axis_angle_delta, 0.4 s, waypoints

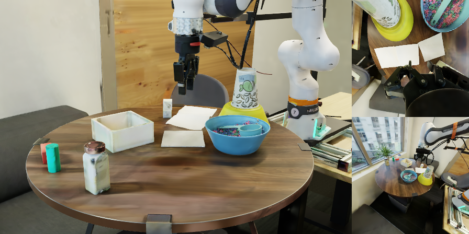R 608 -40 126, 1 -1 -100, 91 42 0, 58. Camera 1388 808 431, -62 -71 -32, -75 66 0

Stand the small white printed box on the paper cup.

position: -2.5 -12.3 -2.4; rotation: 0.03 0.03 1.00 24.0; gripper: 5.7
